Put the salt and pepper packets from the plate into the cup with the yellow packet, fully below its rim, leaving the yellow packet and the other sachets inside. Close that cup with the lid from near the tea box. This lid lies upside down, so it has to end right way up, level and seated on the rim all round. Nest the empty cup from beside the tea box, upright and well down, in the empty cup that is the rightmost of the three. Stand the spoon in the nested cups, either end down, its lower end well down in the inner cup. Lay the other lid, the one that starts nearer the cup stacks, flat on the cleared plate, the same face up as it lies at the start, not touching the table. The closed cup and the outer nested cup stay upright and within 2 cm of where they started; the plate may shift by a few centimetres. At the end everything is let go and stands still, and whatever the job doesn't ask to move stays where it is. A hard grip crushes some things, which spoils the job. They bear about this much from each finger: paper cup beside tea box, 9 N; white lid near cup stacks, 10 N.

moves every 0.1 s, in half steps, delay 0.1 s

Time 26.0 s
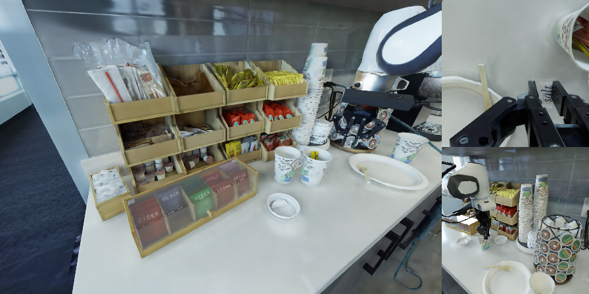C529 R602571376498600500417498556023e645446281

R381508495497506495490
R404532501496506496490
R444546508496506496490
R470550517498506496490
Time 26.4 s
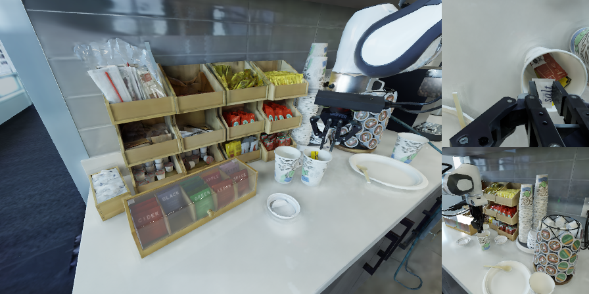C529 R582571372498600500417498555023e639447283

R486550521498506496490
R489546519499506498490
R490538516501506497490
R490530516
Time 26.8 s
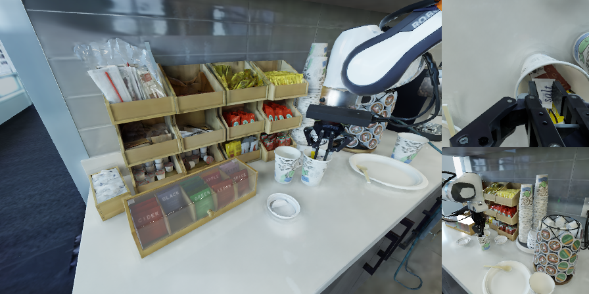C529 R579580372499600499417500556023e634450288

R491516513
R490504512
R490496512500504500514
R489492510500504500510
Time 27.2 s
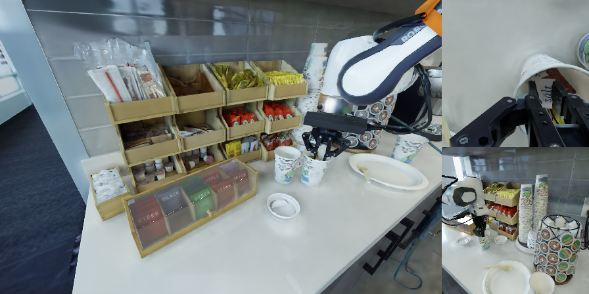C529 R579585372500600499417501556023e631451291

R490492512500504500510
R491492509
R495496507
hold
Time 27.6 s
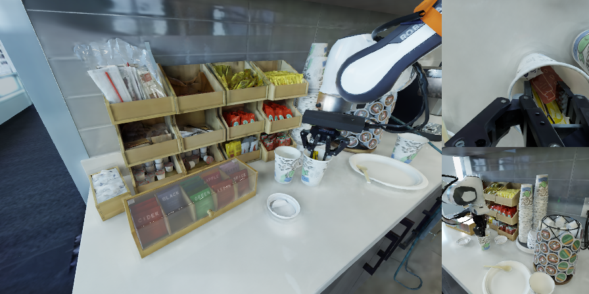C529 R578584373499600500418500557033e631451291

hold
R504500498
R504500498
hold
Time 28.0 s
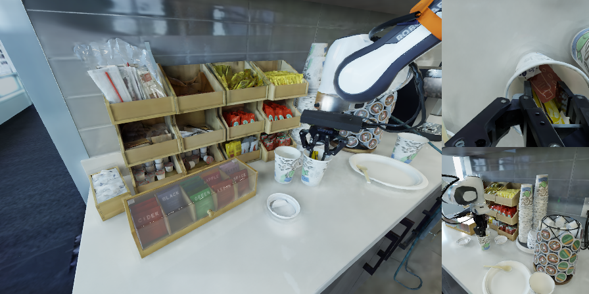C529 R578584374500600499418500558033e631451291

hold
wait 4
R499482498
R499468498
R499436498501498502500
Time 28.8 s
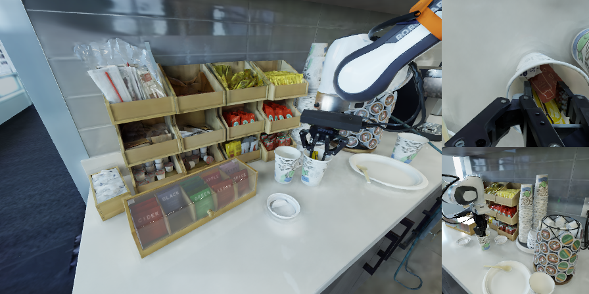C529 R578583374500600498418501558033e631451291

R498410496501494502500
R487412488499464503540
R478422482497432504540
R469448478493398504540
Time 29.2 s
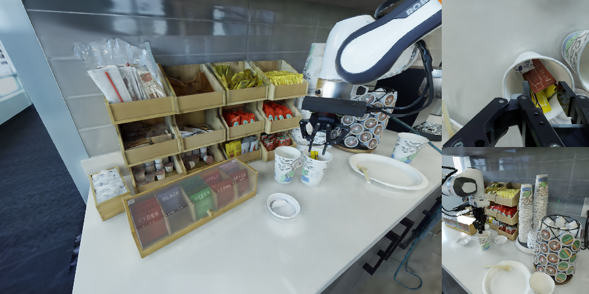C529 R576575374500600498416501555036e633450288

R462470477488376504540
R458486479485362501534
R456494484482356500525
R454502489482354496516
